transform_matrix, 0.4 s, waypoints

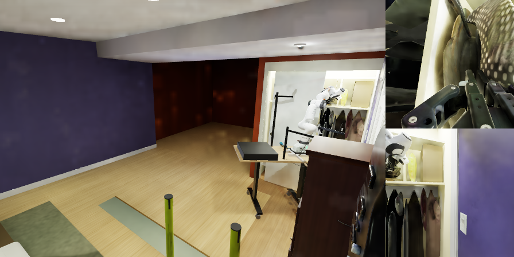R 509 -528 693, 86 -5 -52, 50 -17 85, 9. Camera -2634 1396 1067, 96 5 -26, 5 -100 0
matrix: 0.135 0.500 0.855 0.509 0.983 -0.174 -0.054 -0.528 0.122 0.848 -0.515 0.693; gripper: 0.009

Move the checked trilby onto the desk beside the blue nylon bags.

matrix: 0.151 0.679 0.719 0.465 0.977 -0.213 -0.004 -0.500 0.151 0.703 -0.695 0.702; gripper: 0.000
